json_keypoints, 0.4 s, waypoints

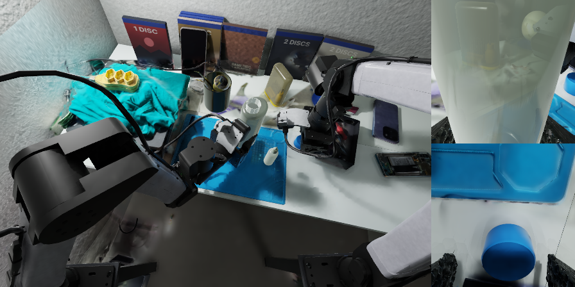R 327 -276 28, -3 -1 -100, 98 -21 -2, 68. L 341 -105 63, 67 -73 -11, -74 -67 0, 53. Camera 48 -1 549, 47 -3 -88, -4 -100 2
{"right": {"points": [329.9, -275.2, 147.8, 283.5, -267.4, 28.9, 369.8, -285.5, 26.8]}, "left": {"points": [260.4, -16.9, 76.6, 313.8, -129.5, 62.8, 367.8, -80.3, 63.2]}}

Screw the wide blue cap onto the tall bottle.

{"right": {"points": [332.1, -274.9, 138.6, 288.3, -266.7, 18.7, 374.8, -284.8, 18.5]}, "left": {"points": [260.9, -16.8, 77.2, 328.6, -116.2, 62.3, 353.5, -93.6, 62.5]}}
